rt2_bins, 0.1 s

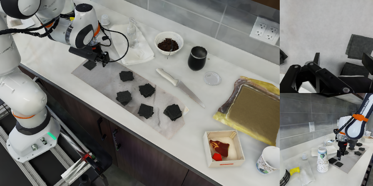R 397 116 39, 3 -1 -100, -33 94 -1, 77. Camera -50 -661 1043, 39 41 -82, 72 -69 0

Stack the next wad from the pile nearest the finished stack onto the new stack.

0 132 118 128 127 128 140 23
